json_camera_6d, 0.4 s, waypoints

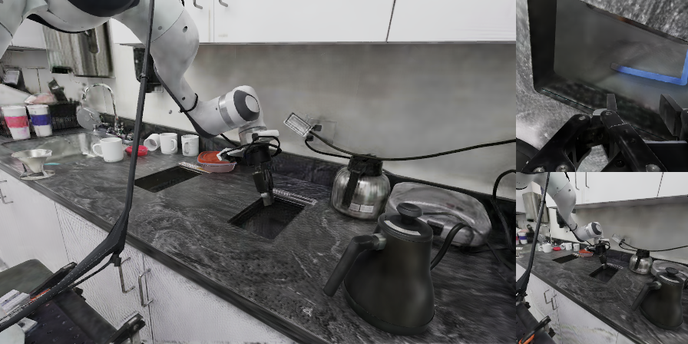R 33 87 769, 23 97 -5, 26 -2 97, 46. Camera 379, 6 -93 -35
{"arm": {"position": [0.033, 0.087, 0.769], "rotation": [-0.938, 0.235, 0.253, 0.257, -0.016, 0.966], "gripper": 0.046}}

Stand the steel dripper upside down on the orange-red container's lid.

{"arm": {"position": [0.016, 0.016, 0.770], "rotation": [-0.940, 0.234, 0.248, 0.252, -0.013, 0.968], "gripper": 0.064}}
